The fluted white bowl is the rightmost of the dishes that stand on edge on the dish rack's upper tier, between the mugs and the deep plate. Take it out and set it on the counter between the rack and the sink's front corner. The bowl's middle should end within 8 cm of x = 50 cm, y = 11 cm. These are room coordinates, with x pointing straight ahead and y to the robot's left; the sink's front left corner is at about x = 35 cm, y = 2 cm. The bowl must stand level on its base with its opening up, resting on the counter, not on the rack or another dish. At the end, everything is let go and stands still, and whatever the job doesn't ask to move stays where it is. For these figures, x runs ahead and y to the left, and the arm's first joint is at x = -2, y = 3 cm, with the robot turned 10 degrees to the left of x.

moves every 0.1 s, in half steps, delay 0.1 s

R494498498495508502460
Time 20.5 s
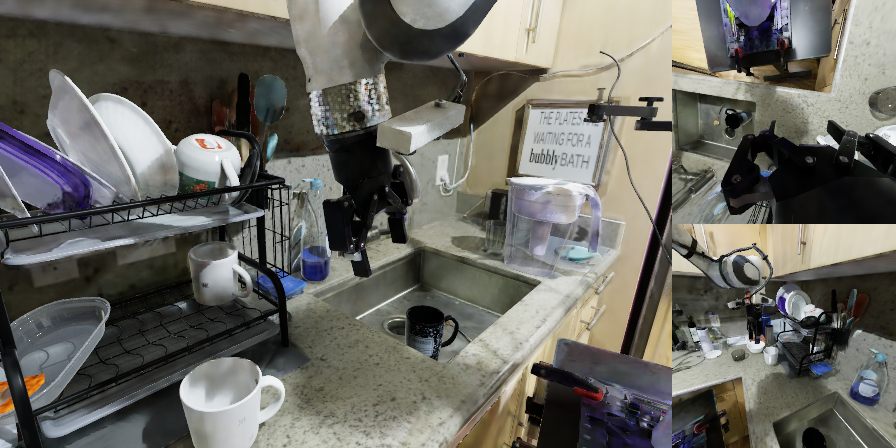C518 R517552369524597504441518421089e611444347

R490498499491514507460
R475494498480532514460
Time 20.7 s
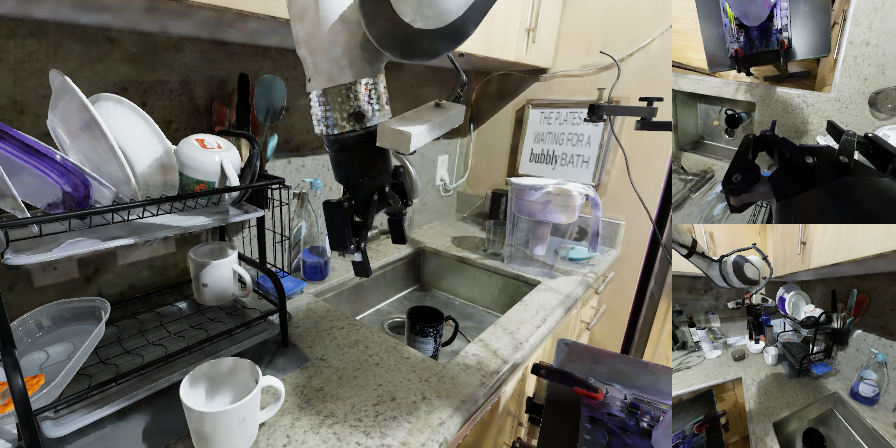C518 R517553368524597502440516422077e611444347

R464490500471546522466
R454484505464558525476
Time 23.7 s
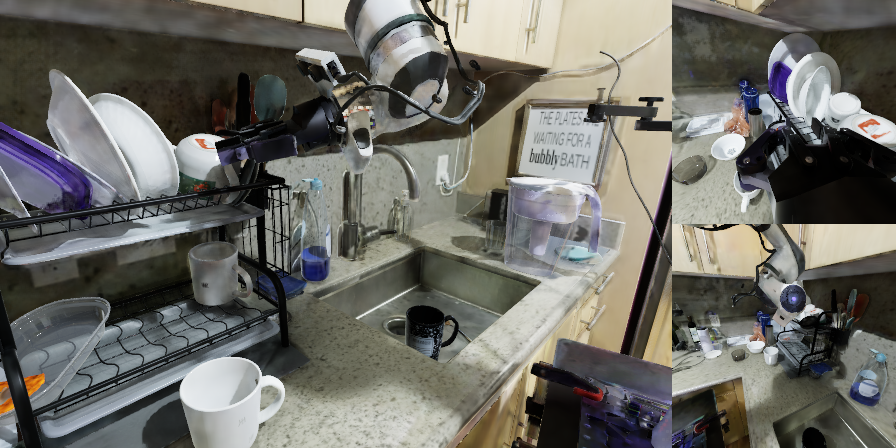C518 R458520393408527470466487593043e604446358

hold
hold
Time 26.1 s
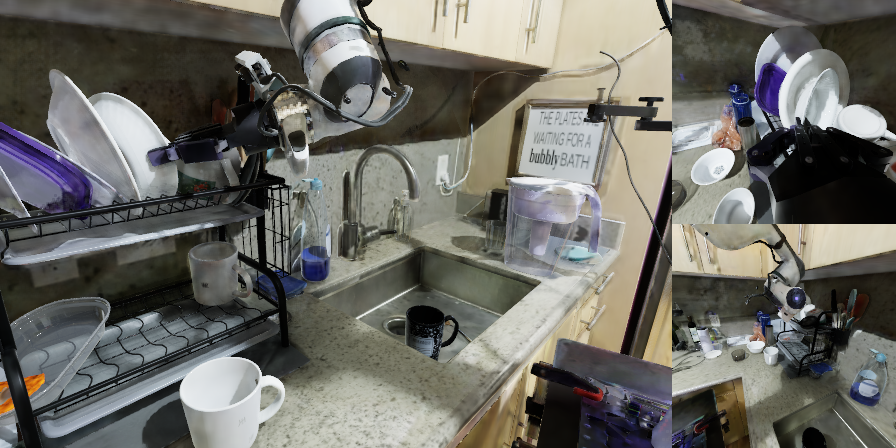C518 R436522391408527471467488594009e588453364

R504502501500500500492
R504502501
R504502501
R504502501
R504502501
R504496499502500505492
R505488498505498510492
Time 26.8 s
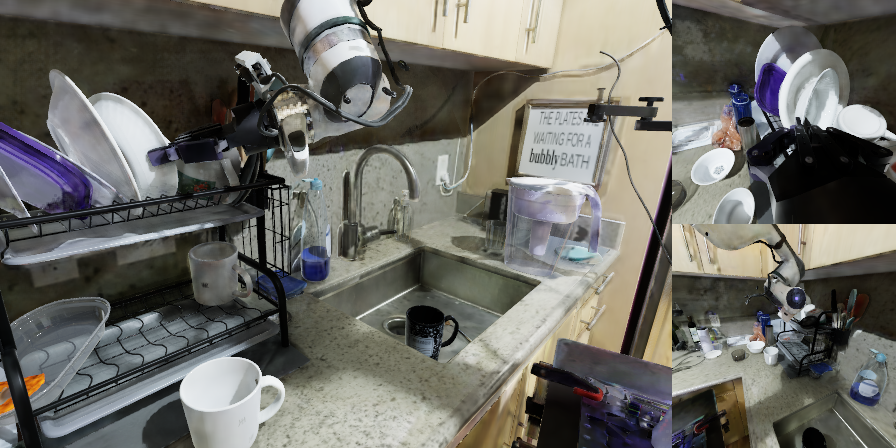C518 R436522391408526471467488594009e588453364

R510472489509494518492
R517458481512492525492
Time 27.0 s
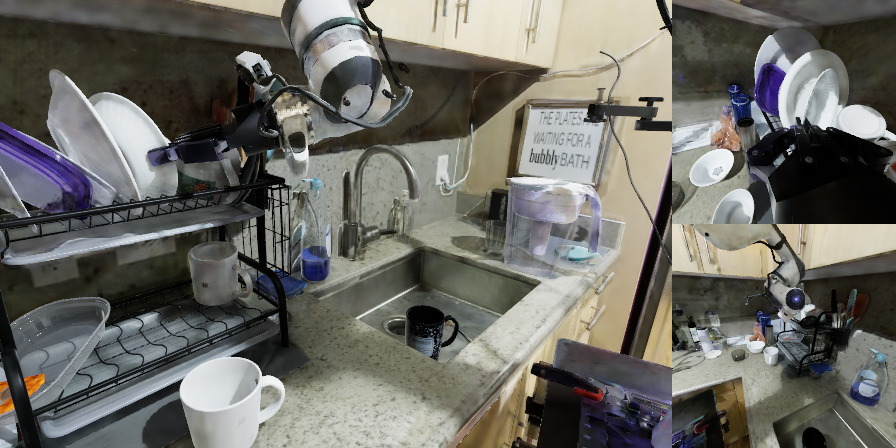C518 R436522391408525472468487594009e588453364

R535446472513490530492
R553436464512488532492
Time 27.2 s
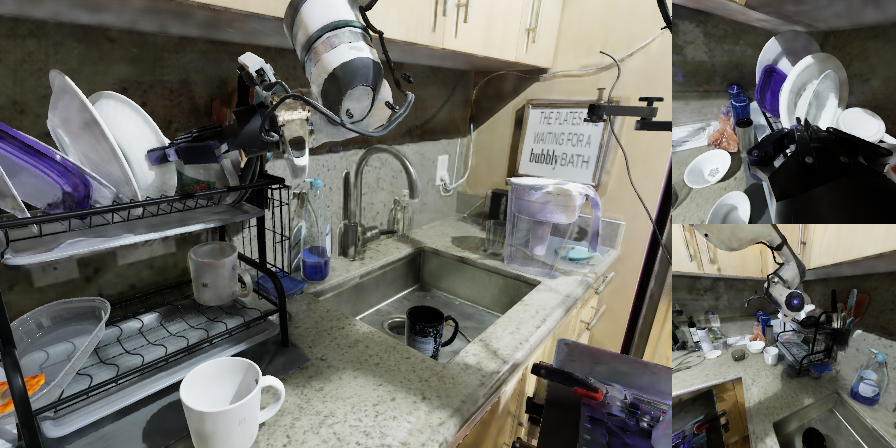C518 R436521390407522471468484593009e588453364

R574434458512490527492
R588434455510492525492
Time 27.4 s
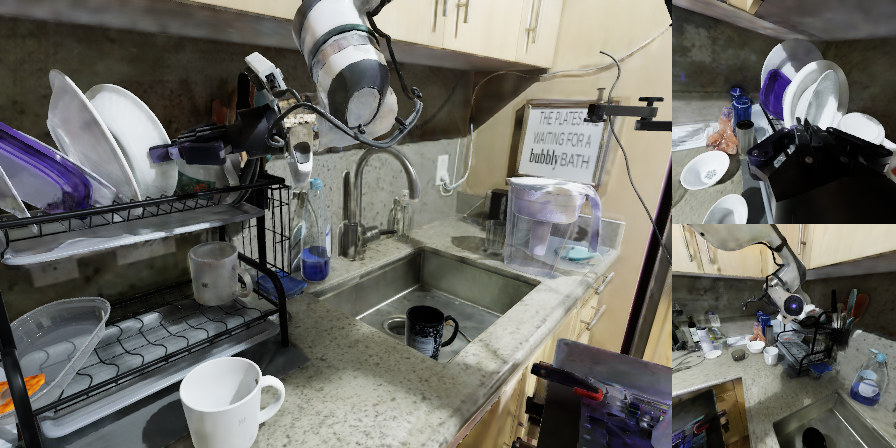C518 R438520388406517470467480592009e590452363

R598442452508494520492
R602448451507494517492
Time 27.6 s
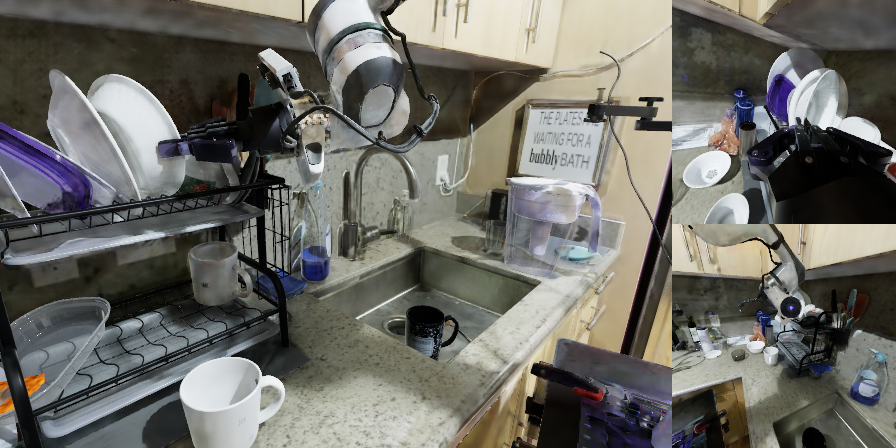C518 R444517385406514469466476591009e596449361

R593456458506494513492
R580460465504496512492
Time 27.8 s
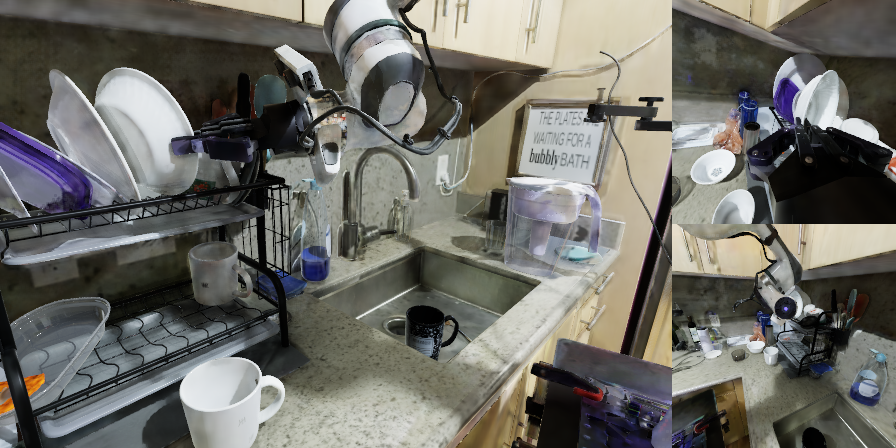C518 R449516383406513468466476591009e599448359

R557462476502496511492
R538464484502496511492
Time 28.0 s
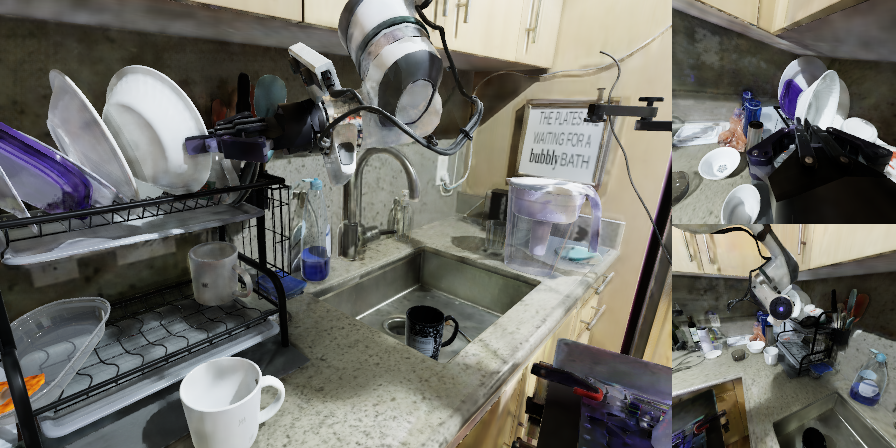C518 R453516381406513468466475591009e603446357

R523466489503496510492
R516468491503498510492
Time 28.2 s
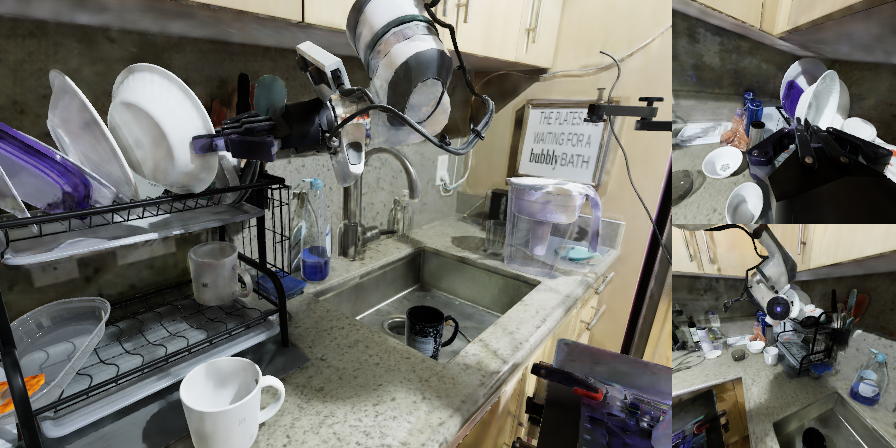C518 R455515380406513468466475591009e605446356

R513468492503498510492
R513468492503498510492
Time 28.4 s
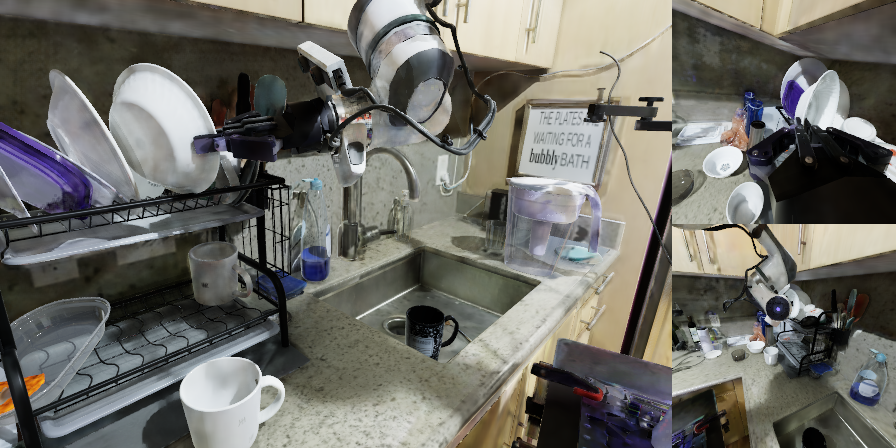C518 R456515380406512468466475590009e605446355

R511470493501498509492
R510478497500498506492
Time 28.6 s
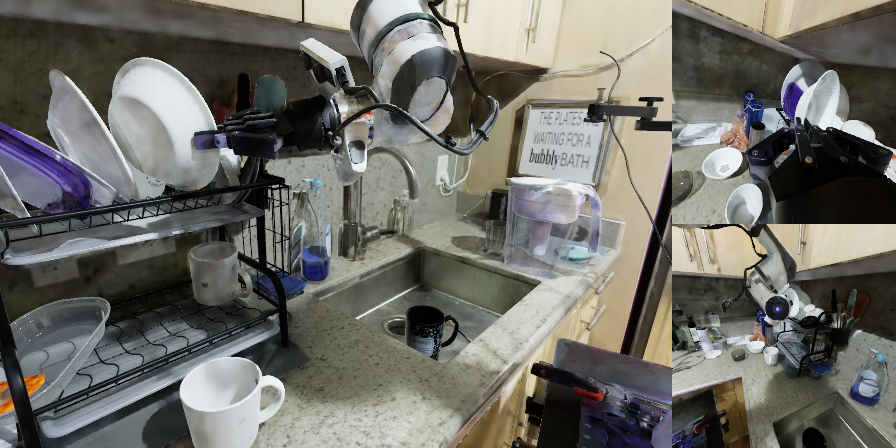C518 R456514379406511467466474590009e606446355

R506488500
hold
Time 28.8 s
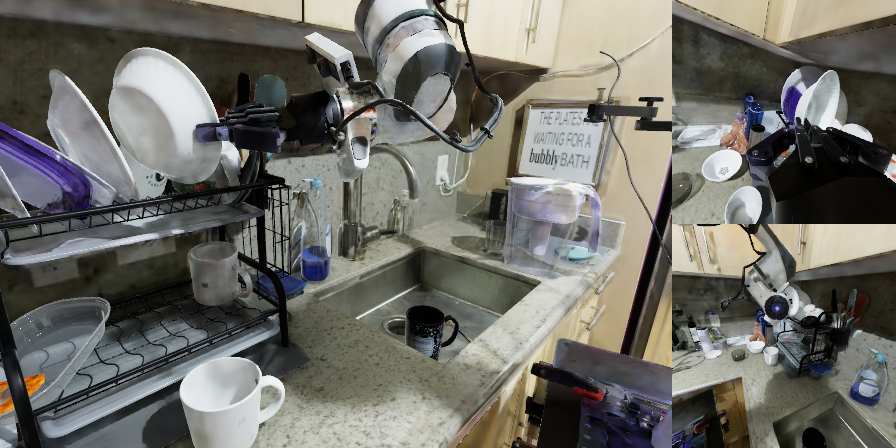C518 R457511379406509467466473590009e608445354

hold
R496504499
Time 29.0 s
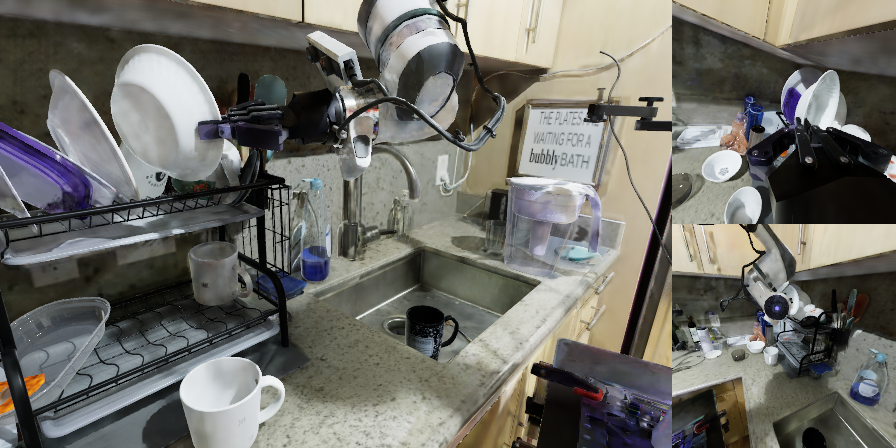C518 R458511379406509467466473590009e608445354

R496504501
R496504501
R496504501
R496504501
R496504501
R496504501
R496502501
R496502501
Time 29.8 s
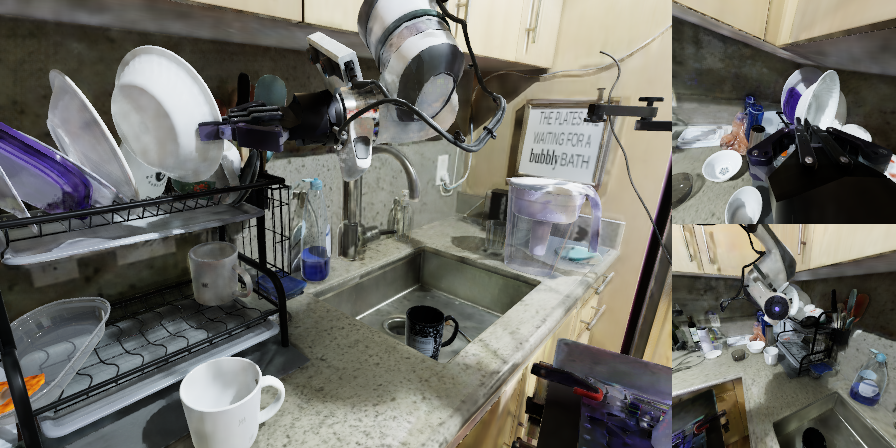C518 R458511379406509467466473590009e608445354

R496500501
R496498501
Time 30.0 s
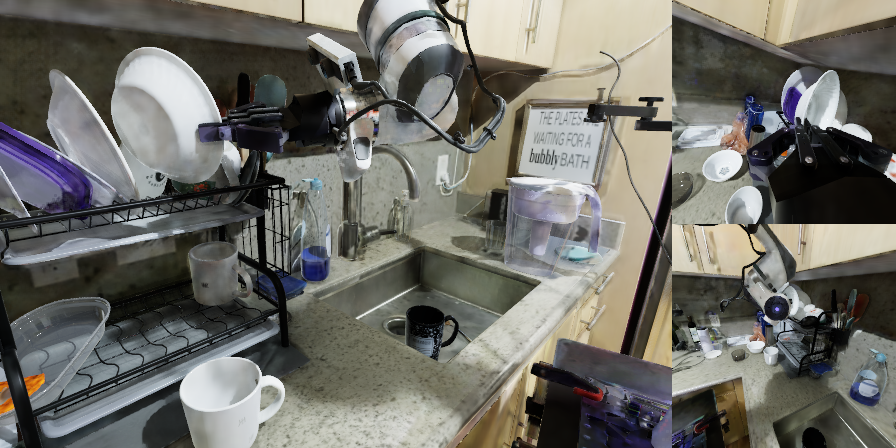C518 R458512379406509467466473590009e608445354

R496498501
R496498501
R496498501
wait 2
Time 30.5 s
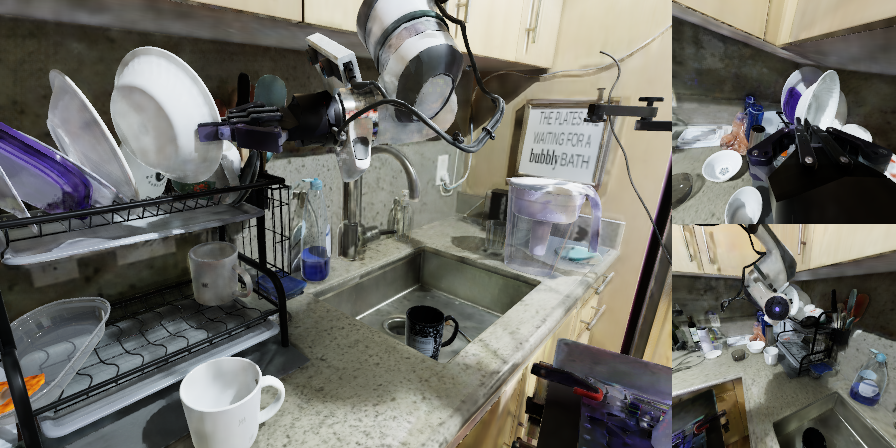C518 R457511379406508467466473590009e608445354

hold
hold
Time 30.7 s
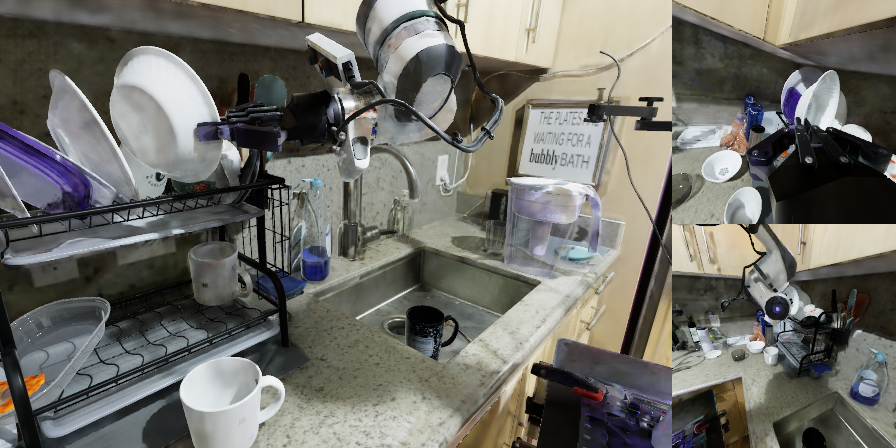C518 R457511379406508467466473590009e608445354

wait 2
R514500496508498501492
R526500492516498503492
R558504484530494506492
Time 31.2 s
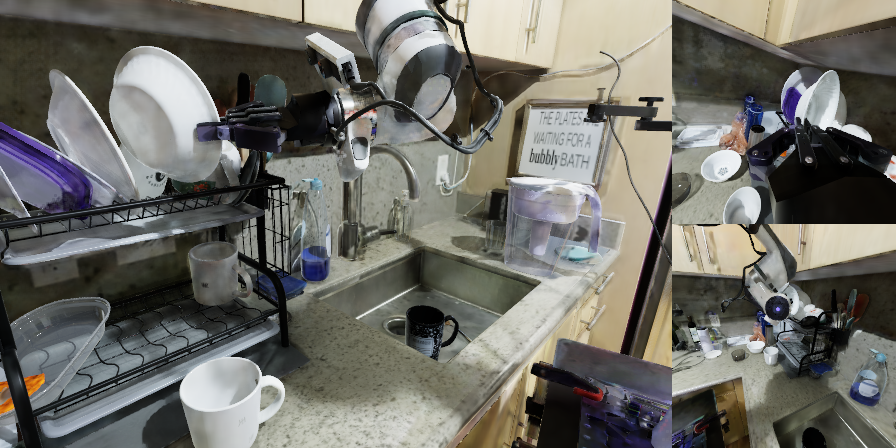C518 R457511379406508467466471589009e608445354

R589508476541492510492
R629524471555488511492
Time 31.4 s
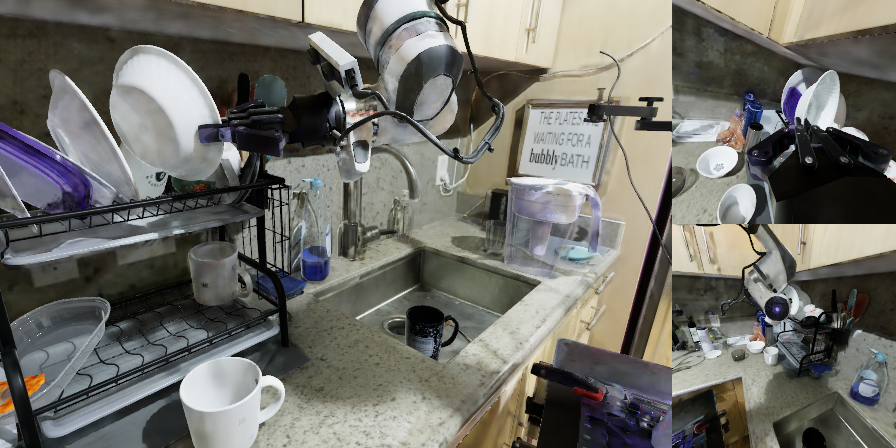C518 R459512379406509466465464587009e609445354

R659536471565486514492
R677562479568488511492
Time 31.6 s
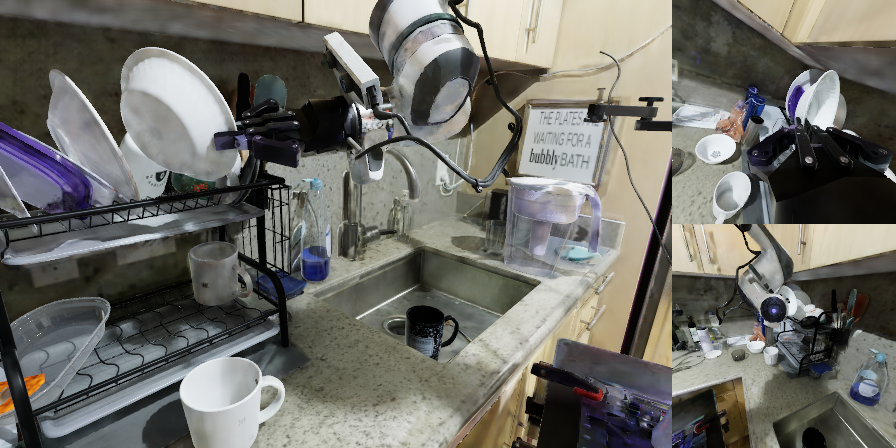C518 R465515377407512465464451579009e613444352

R684584484569488509492
R676608494564490504492
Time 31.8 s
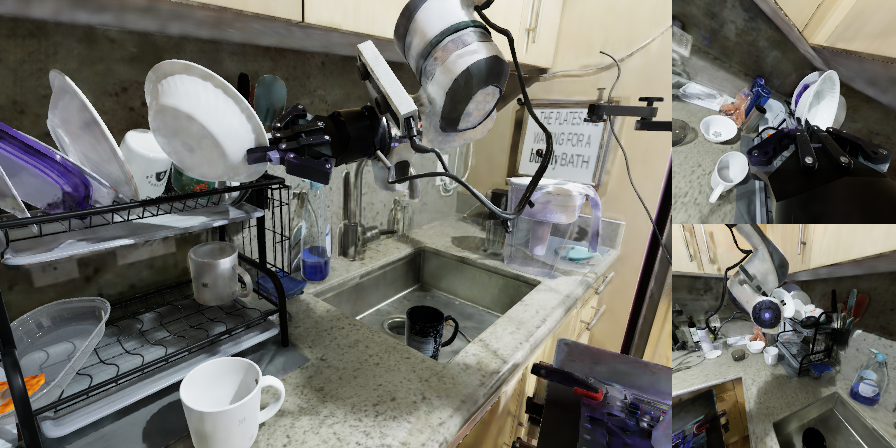C518 R479522377408517465463433565009e620444347

R664620503561492502492
R647630516554494498492
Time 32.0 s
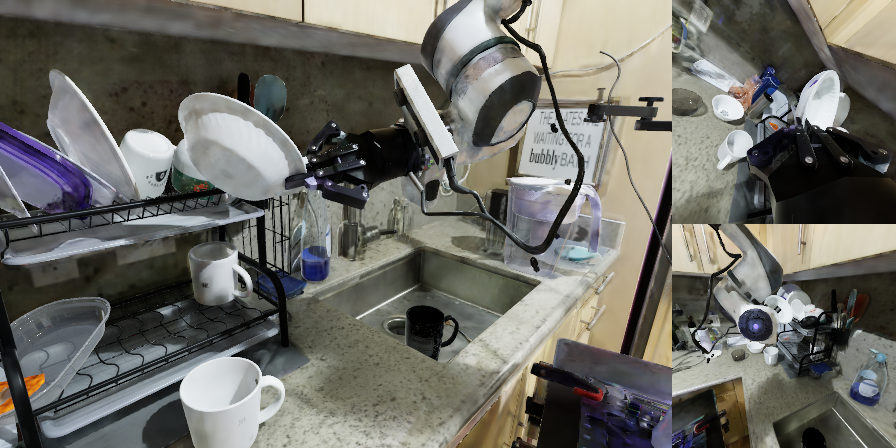C518 R487529377408521466462426555009e624444345

R636636524549496494492
R623640537544498488492
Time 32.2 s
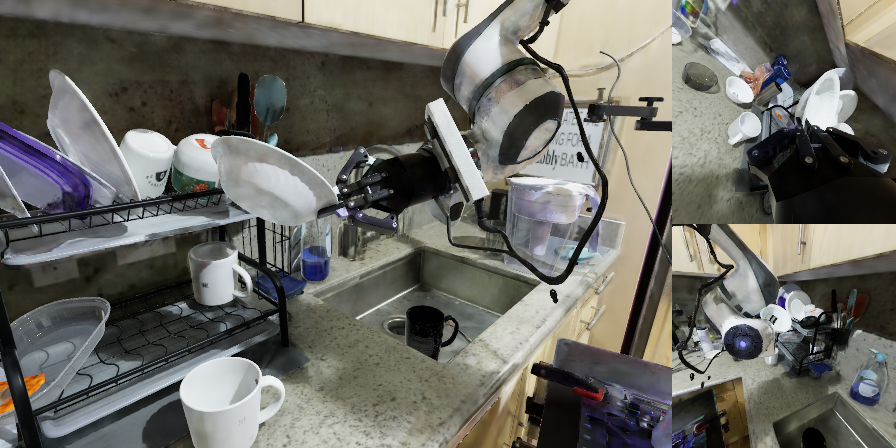C518 R499542380409528469461418542009e626444344

R614642544541500485492
R603648555539500480492
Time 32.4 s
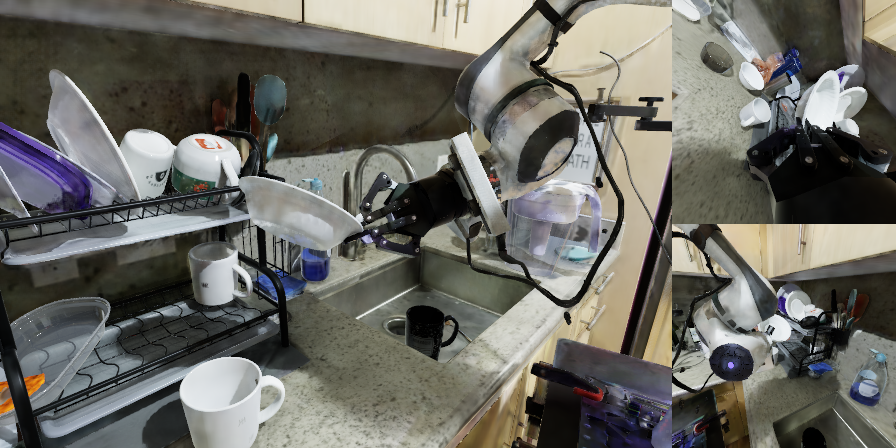C518 R505549382410532472459416535009e625444345

R598656564536500477492
R591660572535500472492
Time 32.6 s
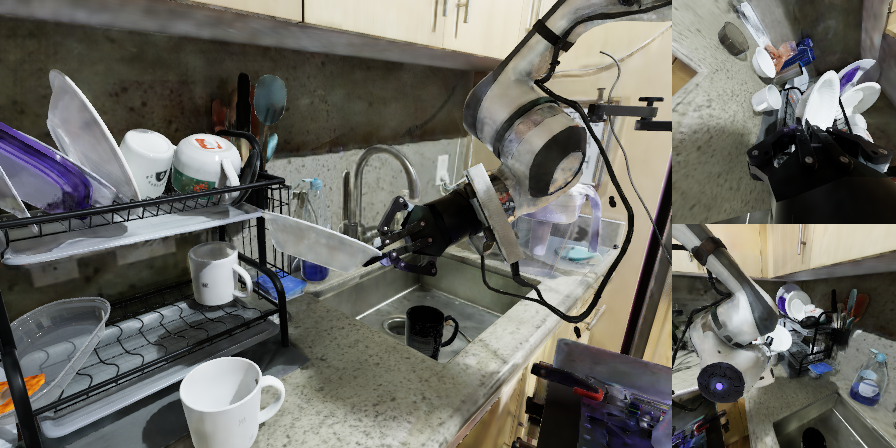C518 R512560386411539476456414526009e622444347

R587662577533500471492
R581664584532498469492
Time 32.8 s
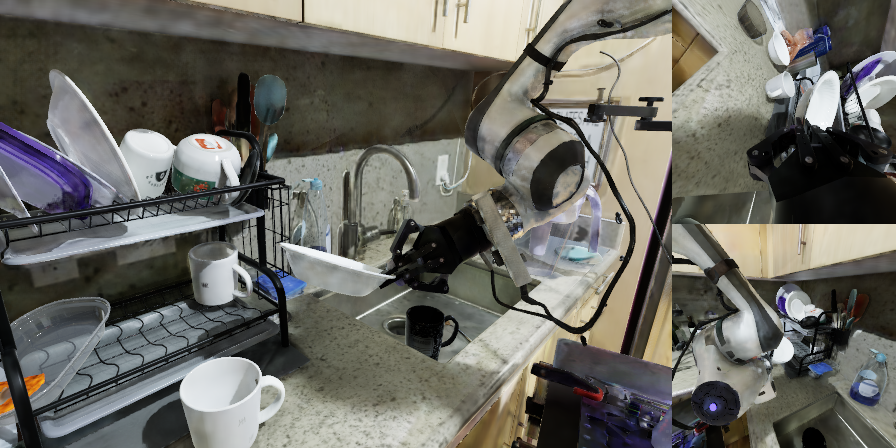C518 R519571391413546481450415519009e618444352

R571662593532496469492
R554658600531494471492
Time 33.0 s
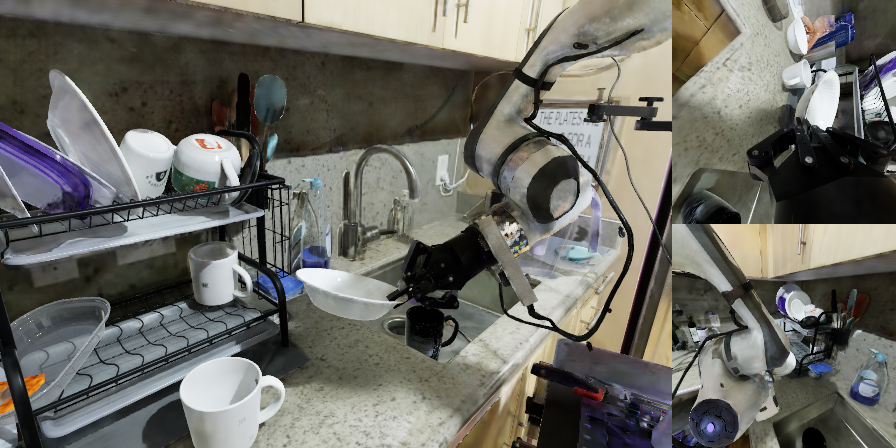C518 R525582397417554485444418512009e612445359

R541654601531492473492
R523634591527492478492
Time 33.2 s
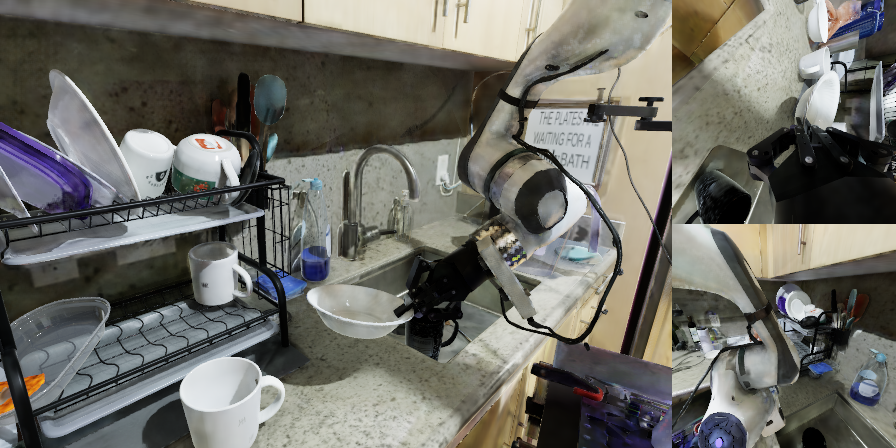C518 R529592404421560488439421504009e605448367

R513616579524492481492
R506590555518494485492
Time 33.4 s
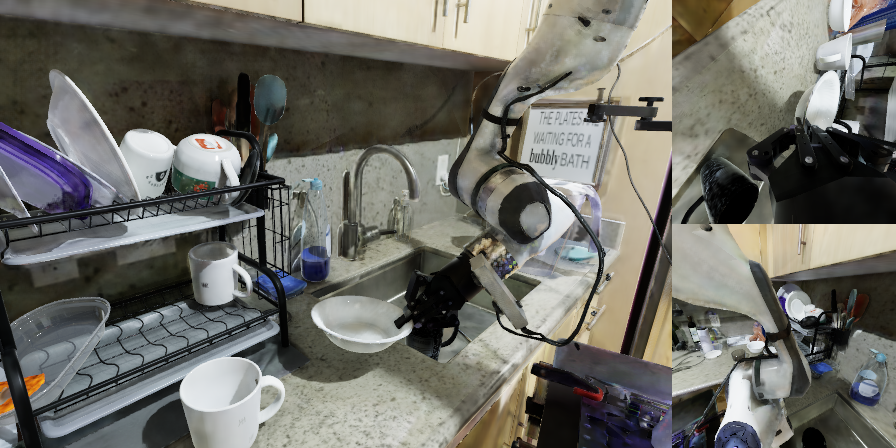C518 R530601410424564491435424498009e599452375

R505570540512496489492
R507552524507498492492
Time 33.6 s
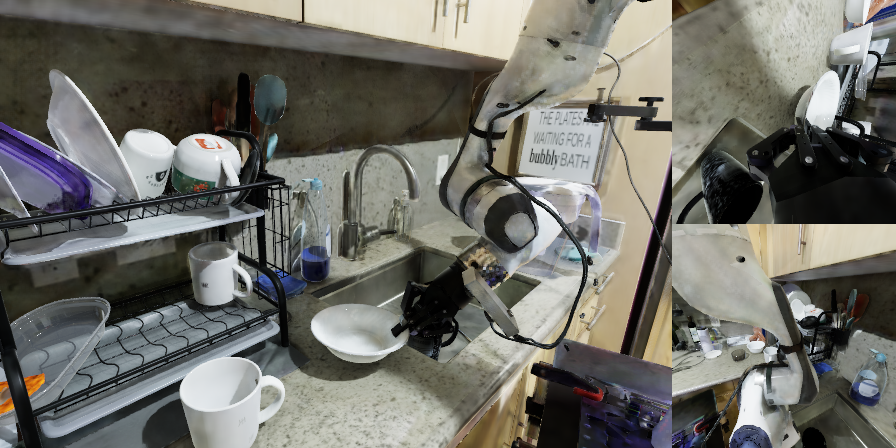C518 R530608414426567492434426494009e594456381

R510540514505498493492
R513524507504500495492
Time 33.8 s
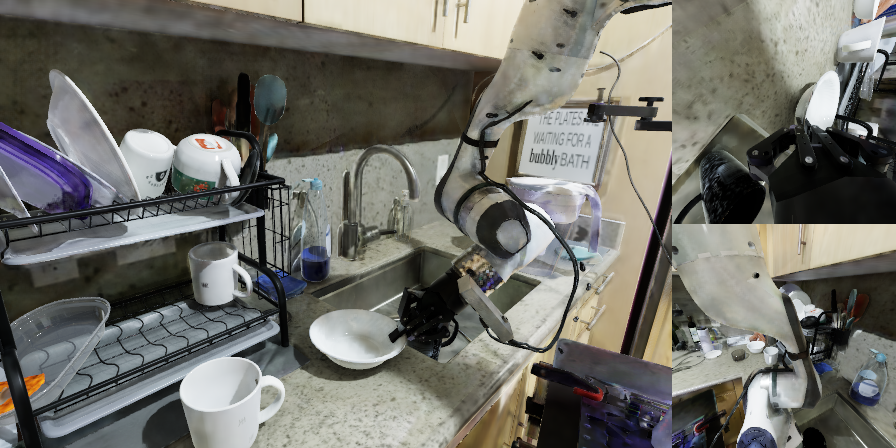C518 R529612416427568492433426492009e592458383

R515514505
R519512500
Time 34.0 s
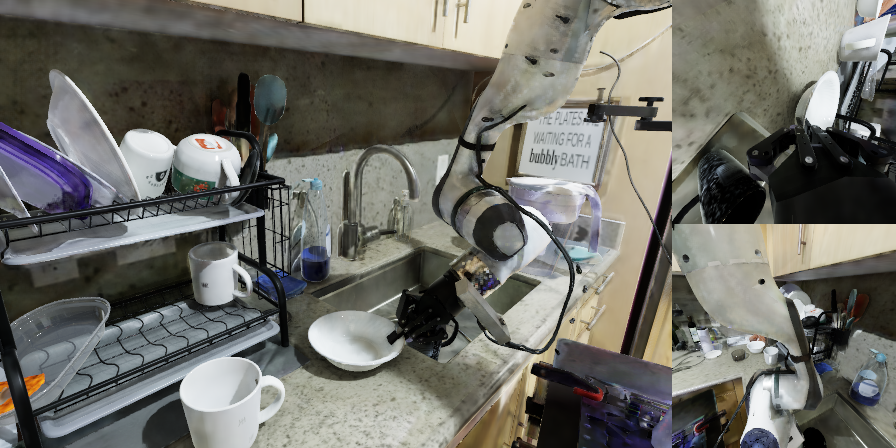C518 R529613416426567493433426492009e591460385

R520512498
R520512498
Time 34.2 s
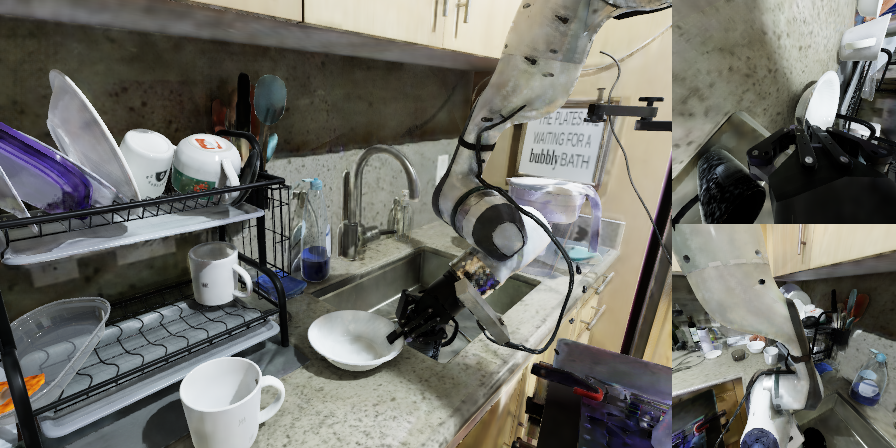C518 R528613417426567493433426491009e591460385

R520512498
R520512498
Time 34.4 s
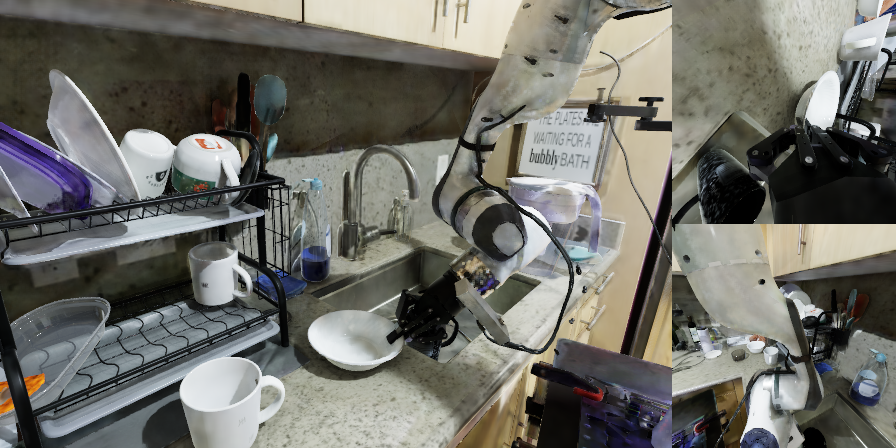C518 R528613417426567493433426491009e591460385

R518512496
R518512496
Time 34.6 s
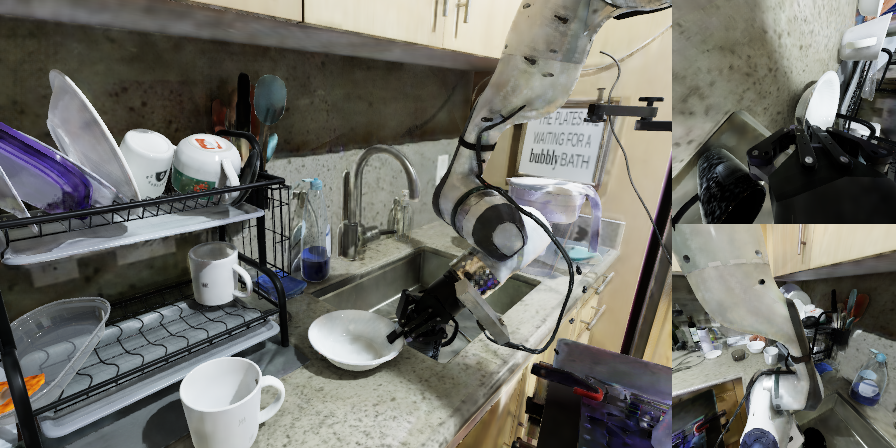C518 R529613417426567493433426491009e591460385

R518512496
R510506497500500494521
R501500498500500494521
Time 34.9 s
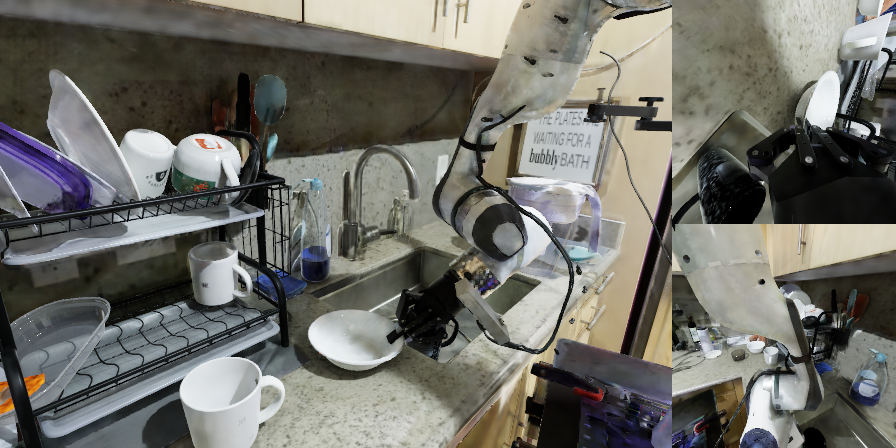C518 R529613417426567493433426491009e591460385

R501500498500500494521
R497498497499500496512
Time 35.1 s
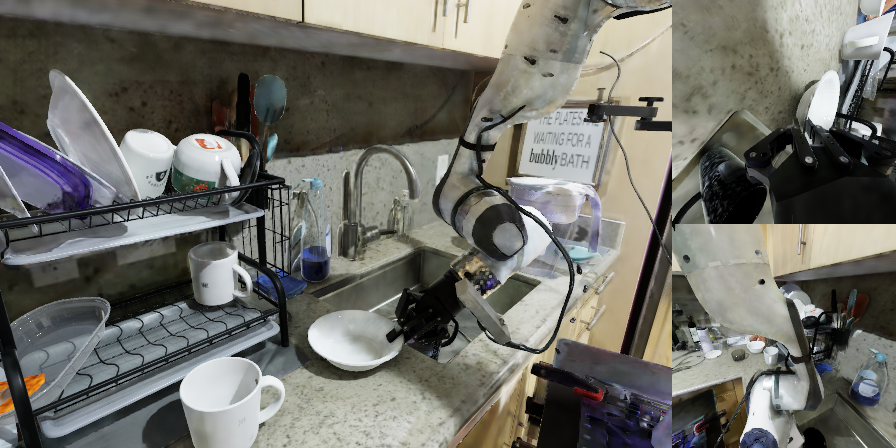C518 R529613417427568494432427491022e591460385

R497496497
R497496497
